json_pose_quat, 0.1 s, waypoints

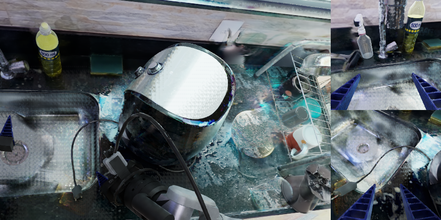R 302 -81 53, 56 46 -68, 63 -78 -1, 51. L 438 214 103, 95 -15 -28, -16 -99 1, 103. Camera 146 -19 866, 36 -28 -89, -11 -96 26
{"right": {"position": [0.302, -0.081, 0.053], "rotation": [0.138, -0.867, -0.302, -0.373], "gripper": 0.051}, "left": {"position": [0.438, 0.214, 0.103], "rotation": [0.051, 0.797, -0.061, 0.599], "gripper": 0.103}}

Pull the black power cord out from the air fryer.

{"right": {"position": [0.321, -0.045, 0.054], "rotation": [0.100, -0.922, -0.234, -0.292], "gripper": 0.045}}
